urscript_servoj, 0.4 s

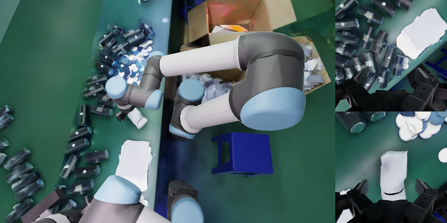R joints -190 -113 147 -124 -90 31, 280 -164 106, 1 0 -100, -66 -75 0, 85. L joints -205 -117 116 -88 -90 18, 325 244 317, -2 0 -100, -69 -73 1, 85. Camera 84 91 928, 2 -31 -95, -100 -7 0
servoj([-3.3134, -1.9764, 2.5657, -2.1722, -1.5697, 0.5419]) # right
rq_move(0) # right
servoj([-3.5780, -2.0335, 2.0197, -1.5388, -1.5791, 0.3205]) # left
rq_move(0) # left

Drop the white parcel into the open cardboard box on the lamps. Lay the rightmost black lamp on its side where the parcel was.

servoj([-3.3092, -1.9727, 2.5735, -2.1756, -1.5712, 0.5453]) # right
